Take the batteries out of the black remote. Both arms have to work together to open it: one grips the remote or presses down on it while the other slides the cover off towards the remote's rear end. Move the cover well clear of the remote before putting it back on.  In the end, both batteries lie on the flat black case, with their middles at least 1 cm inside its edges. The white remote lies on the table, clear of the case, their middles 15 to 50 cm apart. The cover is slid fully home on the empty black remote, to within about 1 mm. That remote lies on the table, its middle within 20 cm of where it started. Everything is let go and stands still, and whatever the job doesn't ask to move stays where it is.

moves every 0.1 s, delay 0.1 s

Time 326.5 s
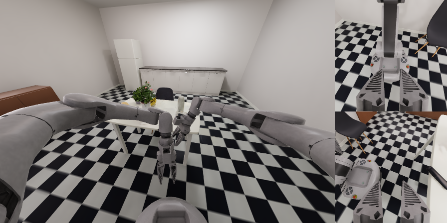C533 R510651372458590491479500598076e589569307 L498653305503587451400501495059e430536320 E500533

hold
B504503497
B508507493
B511510491
B514513489
B516515489
B516515489
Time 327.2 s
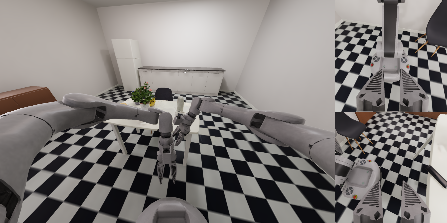C532 R510646372458590491481500598076e587564306 L497648306502587450400501496059e429531321 E500533

B517515488
B517515488
B517515488
B517516489
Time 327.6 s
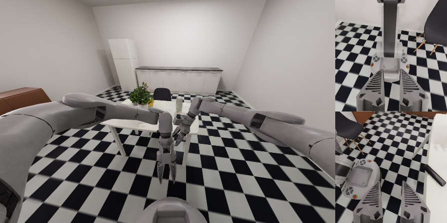C533 R513646372458590491479500598076e591564307 L501648305503587450400501495059e433531320 E500533

B516516489
B516516489
B516516488
B517516488
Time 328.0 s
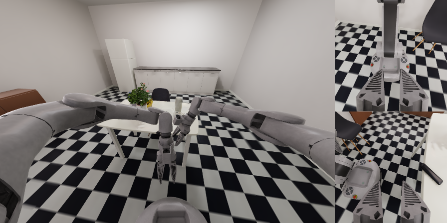C533 R514647369458590491479500598076e592565304 L502649303503587450400501495059e434532317 E500533

B517516488
B517516489
B517516489
B517515489
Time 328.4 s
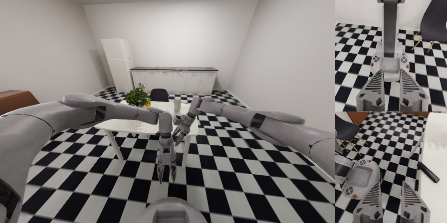C532 R509647370458590491480500598076e587565303 L496649303503587450400501496059e428532318 E500533

B516515488
B516515488
B516516488
B516516488
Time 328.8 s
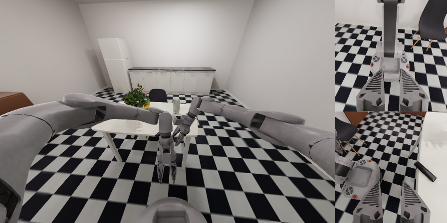C533 R515651372458590491481500598076e593569306 L502653305502587450400501496059e434536320 E500533

B517516489
B517516489
B517516489
B517516488
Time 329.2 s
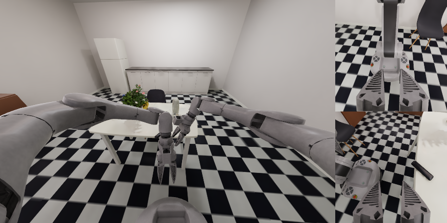C532 R512646372458590491480500598076e590564306 L500648306503587450400501496059e432531320 E500533

B516516488
B516516488
B516515489
B516515488
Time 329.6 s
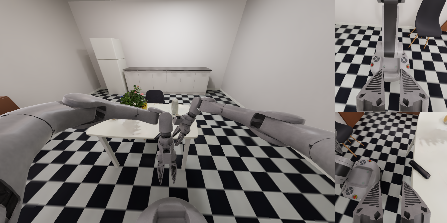C533 R509647372458590491480500598076e587565306 L496649305503587450400501495059e428532320 E500533

B516515488
B516516488
B517516488
B517516489
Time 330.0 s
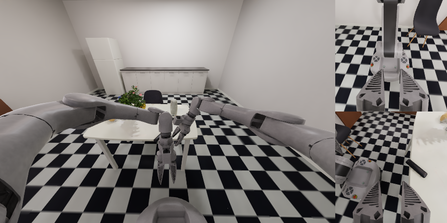C532 R511646372458590491481500598076e589564306 L498648306502587450400501496059e430531321 E500533

B517516489
B516516489
B516516489
B516516488
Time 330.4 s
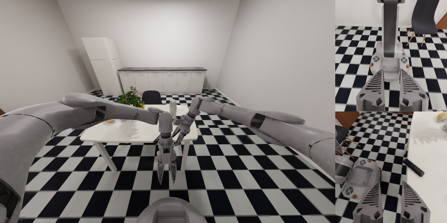C532 R514647375458590491480500598076e592565310 L502649309503587450400501495059e434532323 E500533

B516516488
B516516488
B516516488
B516516488
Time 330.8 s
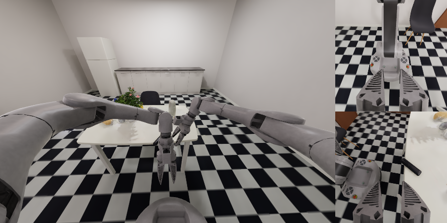C533 R512645374458590491480500598076e590563308 L499647307503587450400501496059e431530322 E500533

B516515489
B516515489
B516515489
B516516488
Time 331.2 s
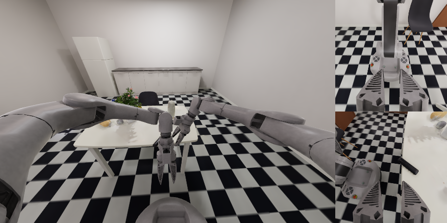C533 R512647374458590491479500598076e590565308 L500649307503587450400501495059e432532321 E500533

B516516488
B517516488
B517516488
B516516489
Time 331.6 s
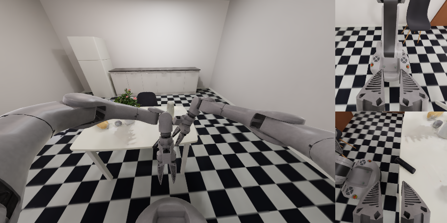C532 R513641370458590491481500598076e591559304 L500643304502587450400501496059e432526319 E500533

B516516489
B516516489
B516516488
B516516488
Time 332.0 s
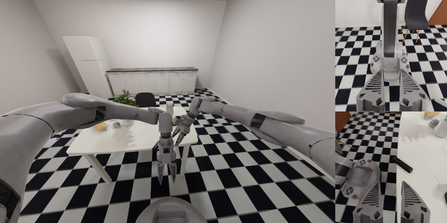C532 R509644377458590491479500598076e587562312 L497646310503587450400501495059e429529325 E500533

B516516488
B516516489
B516516489
B516516488
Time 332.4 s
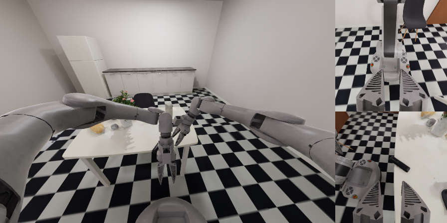C533 R512641372458590491480500598076e590559306 L499643305503587450400501495059e432526320 E500533

B516516488
B516515488
B516515489
B516515489
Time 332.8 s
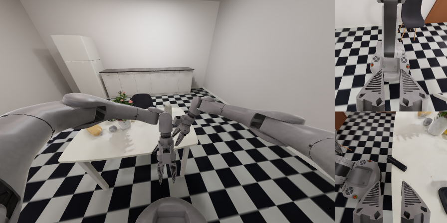C533 R510649369458590491481500598076e588567303 L497651303502587450400501496059e429534318 E500533

B516516488
B516516488
B516516488
B516516489
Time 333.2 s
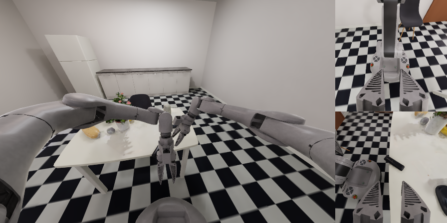C533 R511647372458590491480500598076e589565306 L498649305503587450400501495059e430532319 E500533

B516516489
B516516489
B516516488
B515516488
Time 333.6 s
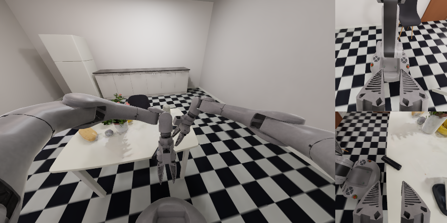C533 R512648369458590491480500598076e590566303 L500650302503587450400501496059e432533317 E500533

B515516488
B515516488
B516516489
B516516489
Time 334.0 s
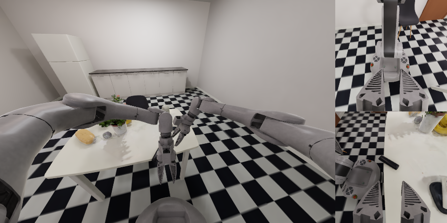C533 R510643370458590490479500598076e589561305 L498644303503587450400501494059e430527317 E500533

B516516489
B516516488
B516516488
B516516488
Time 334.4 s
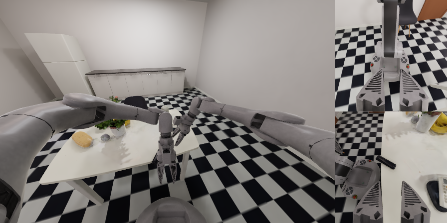C532 R508643372458590491481500598076e585561305 L495644305502587450400501496059e427527320 E500533

B516516488
B515516488
B515516489
B515516489
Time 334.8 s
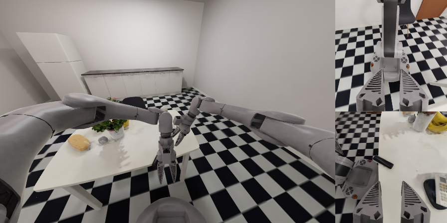C532 R510643374458590491479500598076e589561309 L498645307503587450400501495059e430528321 E500533

B515515489
B516515488
B516515488
B516516488
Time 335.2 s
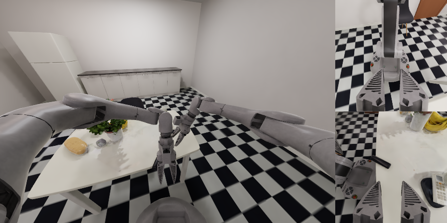C533 R509644372458590491480500598076e587562306 L496645305503587450400501496059e428529320 E500533

B516516488
B515516489
B515516489
B515516489
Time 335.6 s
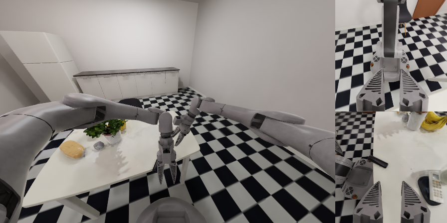C532 R514645371458590490479500598076e593564306 L502647304503587450400501494059e434530318 E500533

B515516488
B516516488
B516516488
B516516489
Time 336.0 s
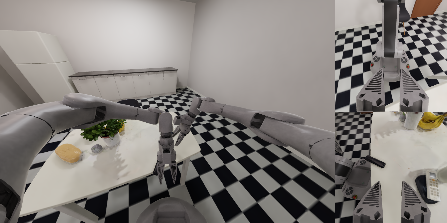C533 R512649372458590491480500598076e590567307 L500651305503587450400501495059e431534320 E500533

B516516489
B515516489
B515516488
B515516488
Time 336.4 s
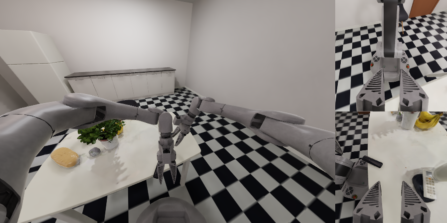C533 R513644372458590491479500598076e592562307 L502646305503587450400501495059e433529319 E500533

B515516488
B515516488
B515516489
B515516489
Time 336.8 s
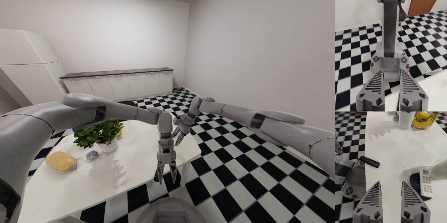C532 R513649369458590490479500598076e592568304 L501651302503587450400501494059e433534316 E500533

B515516489
B515516488
B515515488
B516515488
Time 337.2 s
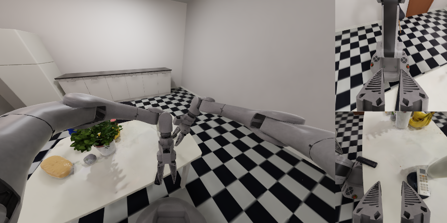C532 R512648368458590491480500598076e590566302 L499650301503587450400501495059e431533316 E500533

B516515489
B516516489
B515516488
B515516488
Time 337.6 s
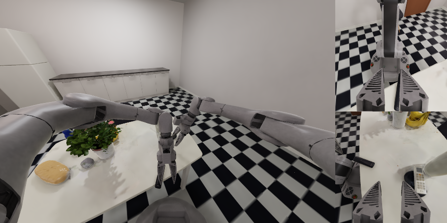C533 R511648373458590491480500598076e589566307 L499650306503587450400501495059e431533321 E500533

B515516488
B515516489
B515516489
B515516489
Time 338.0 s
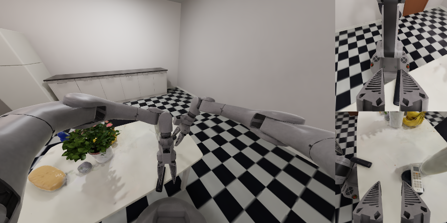C533 R512645372458590491480500598076e590564306 L499647306503587450400501496059e431530320 E500533

B515516488
B515516488
B515516488
B515516489
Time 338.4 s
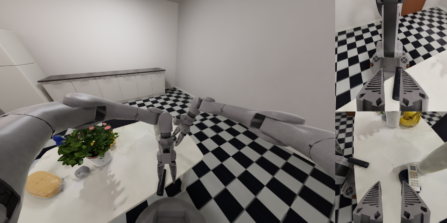C533 R514647372458590491479500598076e593565307 L502649305503587450400501495059e434532319 E500533

B515516489
B515516489
B515516488
B515516488
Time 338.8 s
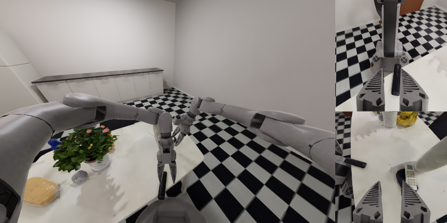C532 R512646374458590490479500598076e591564309 L500648307503587450400501494059e432531321 E500533

B515515488
B515515488
B515515488
B515515489
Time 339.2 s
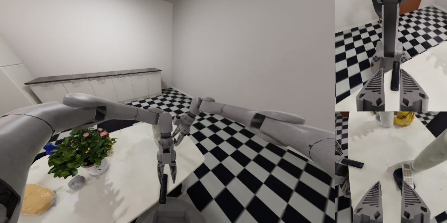C532 R513646372458590491480500598076e591564306 L500648306503587450400501496059e432531320 E500533

B515516489
B515515489
B516515488
B512512492
